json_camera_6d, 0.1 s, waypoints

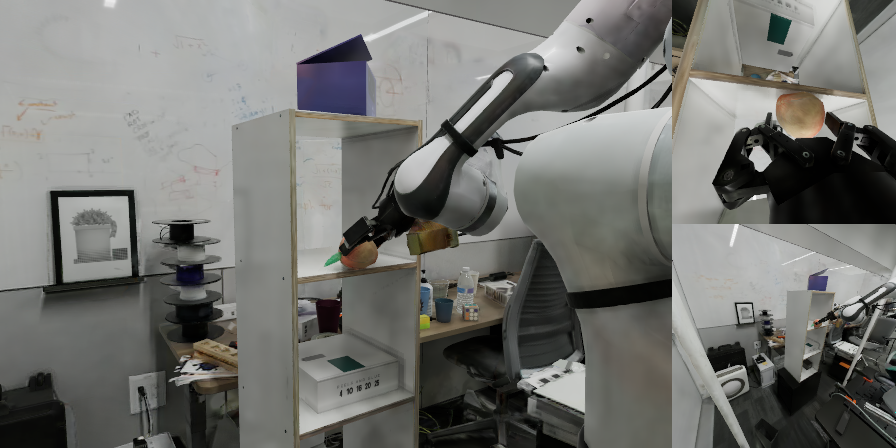R 43 51 915, -55 57 61, -69 9 -71, 88. Camera 184, 0 -99 -10
{"arm": {"position": [0.043, 0.051, 0.915], "rotation": [0.463, 0.816, -0.346, -0.695, 0.091, -0.713], "gripper": 0.088}}

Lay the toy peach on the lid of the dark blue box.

{"arm": {"position": [0.041, 0.054, 0.918], "rotation": [0.447, 0.825, -0.346, -0.694, 0.075, -0.716], "gripper": 0.084}}
